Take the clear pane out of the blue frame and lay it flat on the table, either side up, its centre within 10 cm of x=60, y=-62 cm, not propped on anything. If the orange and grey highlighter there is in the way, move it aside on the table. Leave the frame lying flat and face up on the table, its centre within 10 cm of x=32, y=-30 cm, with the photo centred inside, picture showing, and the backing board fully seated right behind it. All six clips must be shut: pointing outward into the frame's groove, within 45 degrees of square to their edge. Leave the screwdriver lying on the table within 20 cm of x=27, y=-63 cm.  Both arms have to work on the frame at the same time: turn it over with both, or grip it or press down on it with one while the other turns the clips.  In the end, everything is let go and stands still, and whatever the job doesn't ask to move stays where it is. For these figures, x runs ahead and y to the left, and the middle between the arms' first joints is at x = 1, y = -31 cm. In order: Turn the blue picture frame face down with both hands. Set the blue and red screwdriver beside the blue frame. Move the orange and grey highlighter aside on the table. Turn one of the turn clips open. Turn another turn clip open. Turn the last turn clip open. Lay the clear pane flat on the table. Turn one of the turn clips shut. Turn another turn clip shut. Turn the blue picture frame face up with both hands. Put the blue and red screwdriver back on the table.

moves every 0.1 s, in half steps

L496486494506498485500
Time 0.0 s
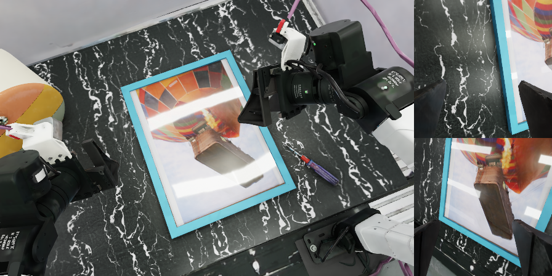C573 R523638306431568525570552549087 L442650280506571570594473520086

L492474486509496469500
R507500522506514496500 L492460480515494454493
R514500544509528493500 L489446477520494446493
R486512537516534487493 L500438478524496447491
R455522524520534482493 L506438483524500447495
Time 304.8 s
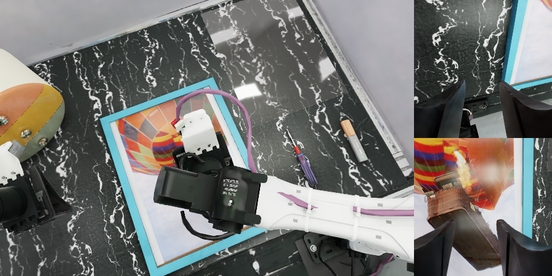C573 R500655285485574566594490534050 L426653258520594526588471537041

R548476509488496510500 L525536541505494504495
R551480506486494508500 L524540545505494504495
R571484510483494504500 L533552549503494503500
R553482507485494505500 L526542540
R554480505485494505506 L523546541501496503500
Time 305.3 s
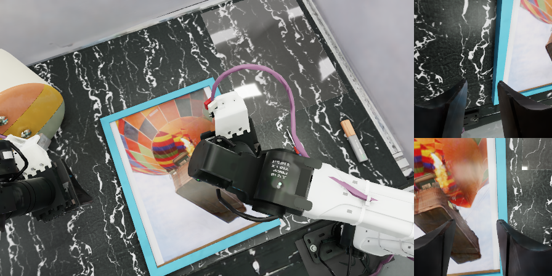C573 R511650289483575564594493533050 L433658263520594529588470536036

R559486503484492503506 L523554541499496502500
R576490507483492500505 L533564544497498501500
R559490503485494501500 L525554535
R556486499486492503500 L522550534497498503500
R558490498484490503500 L520550533499498504500
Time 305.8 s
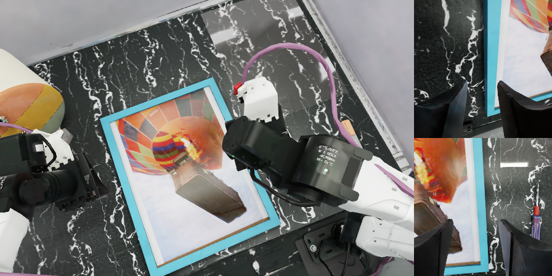C573 R522646292483577561594494533055 L439665267522594528588469535036

R573490506482492502500 L524556533497500503500
R556490499486492503500 L519552524
R546490496486488503500 L512546519
R537498492486486503500 L505538515497498503500
R539498498484490503500 L502538511
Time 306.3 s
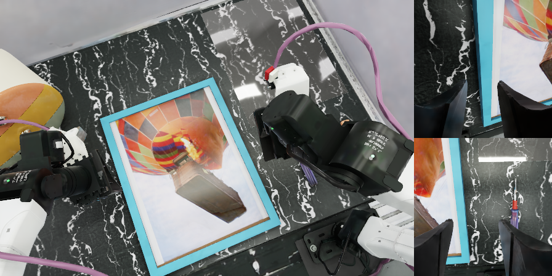C573 R536642296484580557594495533055 L444671270522594527589469534036

R535496498488492504500 L503538510494500504500
R524496494488490504500 L504536508494500504500
R514496492491488507500 L502532507494500504500
R509494493491490507500 L500530506495500502500
R500492494494490511500 L499526504495498502500
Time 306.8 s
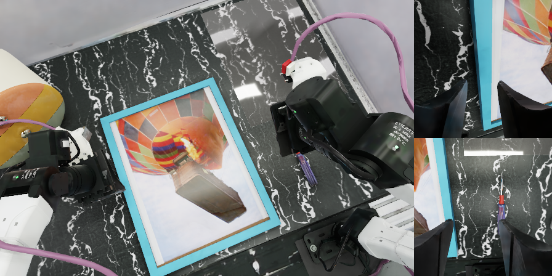C573 R543641297486583554594494534055 L445674271523594526589469534036

R493494491494492511500 L497530501494498504500
R488496493496494511500 L497532497492498504500
R486496493496494511500 L498534493490498503500
R485496494496494511500 L496536492490498503500
R485496494496494511500 L496532494492498504500
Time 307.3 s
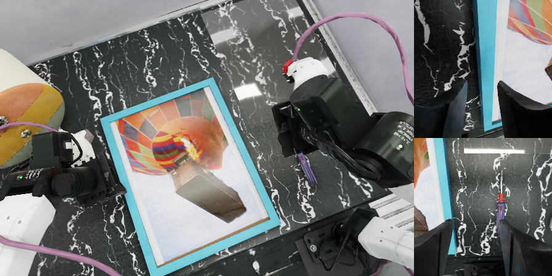C573 R544641296484583553593495536055 L445676269523594523589470534036

R487496495496496509500 L496526499494498504500
R490496498499498508500 L495522502
R491496501 L494520504
R495496502 L494520504
R496498505 L495520502495500502500
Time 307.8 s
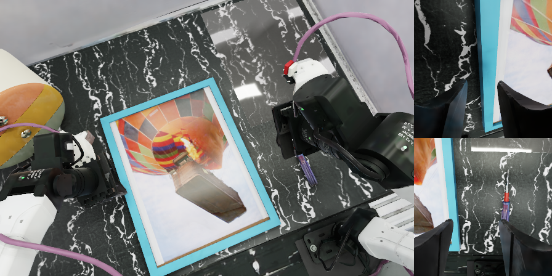C573 R542641295480584551593499538055 L445678269523595523589470535036

R496498505 L497518503
R498498506 L497510501
R499498504
L499496504
L499496502
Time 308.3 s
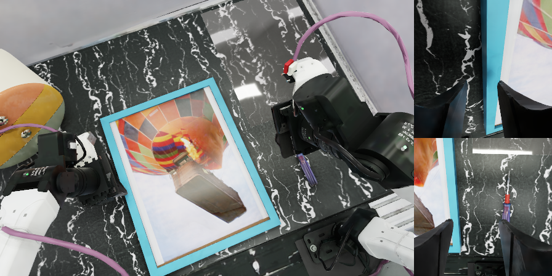C573 R542641296480583552593499537055 L445680269522595521589472536036

L501496503
L501496503
L501496503
L499496502
L499496502
L499496502
L499496502
L499496502
L499496502
L501496503
L501496503
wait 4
L506500500500496500500
L513500505500494500500
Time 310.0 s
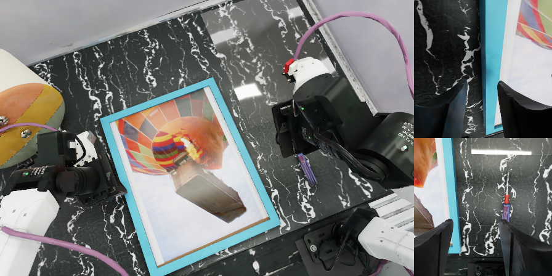C573 R542641296480583552593499537055 L445680270522595521589472536036

L519502505500492500500
L522502504502492501500
L519502505502494501500
L518504503503496503500
L511506504
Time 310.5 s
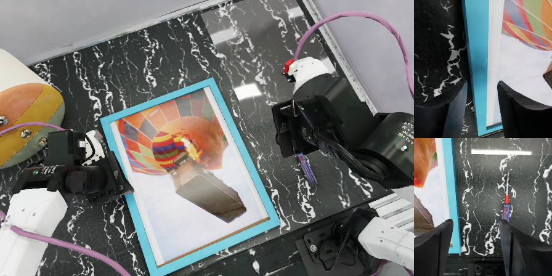C573 R542641296480583552593499537055 L449679270522595521589471536036

L504508506505498504500
L499514504504496501500
L496520505
L496528499
L498536493
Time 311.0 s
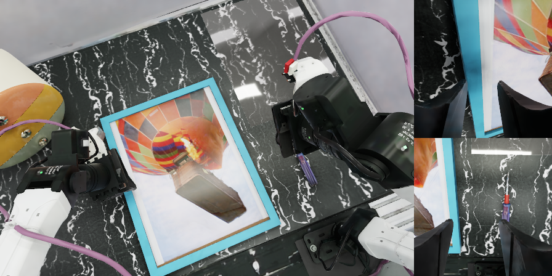C573 R542641296480583552593499537055 L450680272522594524589470535036

L498534489
L498536489
L497536490
L497534490495496502500
L499536487493496502500
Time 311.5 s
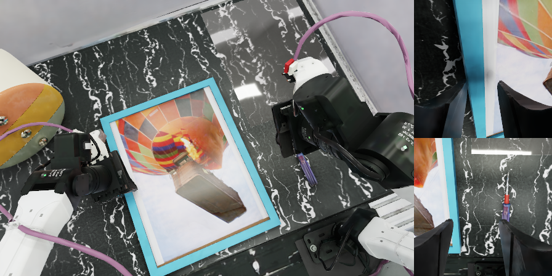C573 R542641296480583552593499537055 L450682272522594525589470535036

L499536487493496502500
L497536484491496501500
L498536482491498501500
L497532484491498501500
L499528485493498502500
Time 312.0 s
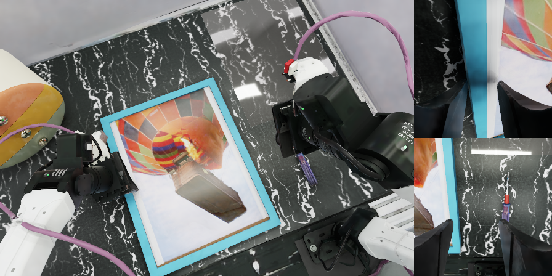C573 R542641296480583552593499537055 L450684272522595524589470535036

L499526485493498502500
L499524485493498502500
L497524486493498502500
L497524486493496502500
L499522487493496502500
L499514491
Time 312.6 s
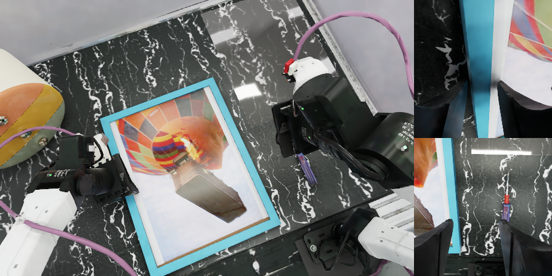C573 R542641296480583552593499537055 L450686271522595522589471536036

L498510495
L498508495
L499508491
L502508490
L501508485
L502508484
L501508479
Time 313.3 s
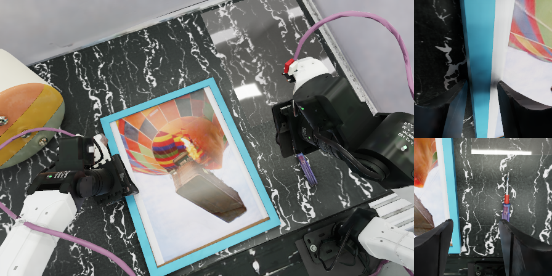C573 R542641296480583552593499537055 L450686270522595523588471537036

L502508477
L503508475
L503508474
L502508473493502502500
L502508473493502502500
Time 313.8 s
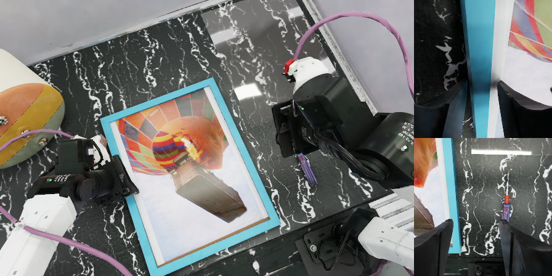C573 R542641296480583552593499537055 L450686270521594526588470537036

L502508473491502501500
L503508474491502501500
L503508474491502501500
L503508474491502501500
L502508473491502501500
L502510473491502501500
L504508472491502501500
L505508470489502500500
